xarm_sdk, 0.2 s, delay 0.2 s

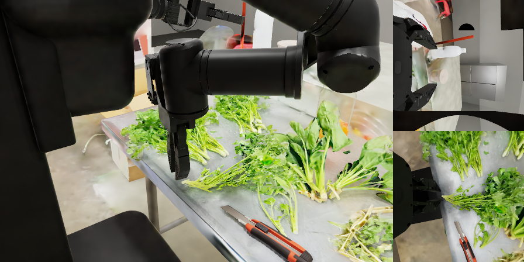R 111 -75 51, 1 0 -100, -18 -98 0, 28. L 569 283 291, 96 -13 -27, -14 -99 0, 108. Camera -194 -614 496, 48 73 -48, 84 -55 0
right.set_servo_cartesian([111.1, -75.2, 50.6, -180.0, -0.6, -10.5])
right.set_gripper_position(220)
left.set_servo_cartesian([569.4, 283.4, 291.0, -179.5, -74.6, -8.2])
left.set_gripper_position(850)

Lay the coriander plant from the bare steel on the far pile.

right.set_servo_cartesian([115.0, -76.9, 39.8, -180.5, -0.2, -11.2])
right.set_gripper_position(224)
left.set_servo_cartesian([569.4, 283.4, 290.9, -179.3, -74.6, -8.5])
